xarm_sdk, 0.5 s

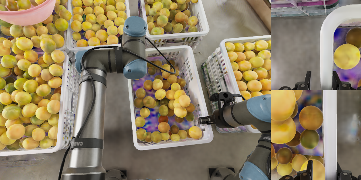R 312 -133 257, -1 13 -99, 6 -99 -13, 34. L 579 223 256, -2 13 -99, 7 -99 -13, 36. Camera 256 190 958, 29 -1 -96, -2 -100 1
right.set_servo_cartesian([312.4, -132.8, 257.0, -172.5, 0.4, 3.5])
right.set_gripper_position(333)
left.set_servo_cartesian([578.8, 223.1, 256.3, -172.6, 0.8, 4.2])
left.set_gripper_position(346)

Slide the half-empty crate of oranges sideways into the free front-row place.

right.set_servo_cartesian([311.0, -129.3, 256.8, -173.1, 1.0, 3.6])
right.set_gripper_position(334)
left.set_servo_cartesian([579.8, 219.3, 257.9, -172.4, 0.8, 4.2])
left.set_gripper_position(334)
